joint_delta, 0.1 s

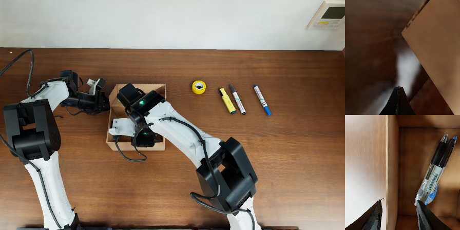R joints 43 120 100 -62 -11 -49, 300 74 97, -2 24 -97, 100 3 -1, 38. L joints 10 140 100 -51 51 11, 464 199 14, 12 -78 -61, -4 -62 78, 0. Camera 44 -31 835, 43 0 -90, 1 -100 1

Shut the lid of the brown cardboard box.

R502479474518498499501 L488475483513502484500
